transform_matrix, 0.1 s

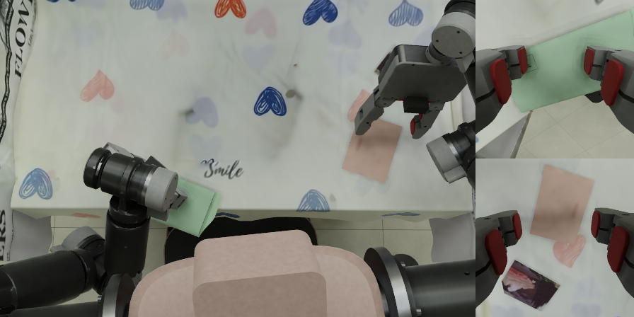R 330 -341 72, -24 10 -97, 18 98 6, 106. L 269 164 21, 9 -9 -99, -75 -67 -1, 90. Camera 81 16 1173, 19 -2 -98, -11 -99 0
right matrix: -0.955 0.182 -0.236 0.330 0.163 0.982 0.098 -0.341 0.249 0.055 -0.967 0.072; gripper: 0.106
left matrix: 0.661 -0.746 0.085 0.269 -0.741 -0.666 -0.087 0.164 0.122 -0.006 -0.993 0.021; gripper: 0.090

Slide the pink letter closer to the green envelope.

right matrix: -0.929 0.278 -0.244 0.323 0.259 0.960 0.105 -0.338 0.264 0.035 -0.964 0.067
left matrix: 0.660 -0.746 0.086 0.269 -0.741 -0.666 -0.087 0.164 0.122 -0.007 -0.992 0.021; gripper: 0.089
